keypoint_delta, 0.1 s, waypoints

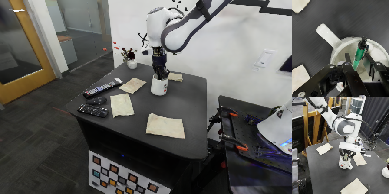R 114 368 630, 22 97 12, 51 -1 -86, 28. Camera 452, 4 63 78, 100 -6 0

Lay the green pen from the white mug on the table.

R505501500514499477486500524
